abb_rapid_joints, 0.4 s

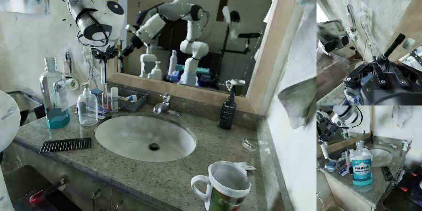R joints 17 22 13 -103 49 155 104, 666 394 211, 34 62 -71, 88 -48 0, 26. Camera -24 -376 397, 80 46 -39, 53 -84 9
MoveAbsJ [16.7,21.8,12.6,-103.2,49.2,154.9,104.4], vmax, fine, tool0;
g_MoveTo 26.3;

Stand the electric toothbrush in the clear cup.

MoveAbsJ [16.1,21.0,12.6,-103.6,49.4,153.8,103.6], vmax, fine, tool0;
g_MoveTo 0.3;
